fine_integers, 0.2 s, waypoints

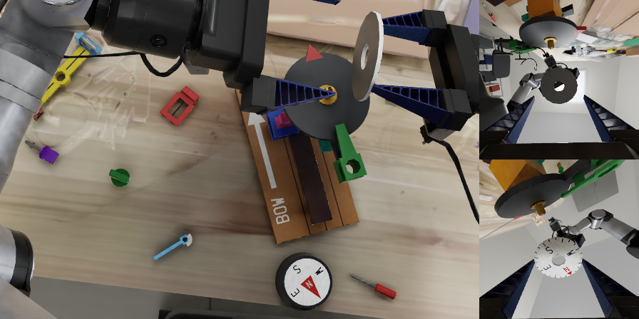R 359 22 260, -1 100 -3, -89 1 46, 97. L 359 80 274, 1 -96 -28, 100 1 0, 103. Camera 126 220 847, 17 -10 -98, 9 -99 12
35914,2156,26012,-9721,15782,15337,9722,35907,7979,27403,14025,14209,-10549,10268

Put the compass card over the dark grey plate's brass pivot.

35847,2172,25844,-10350,15613,15180,5658,35531,8710,27496,14661,13868,-10024,10338
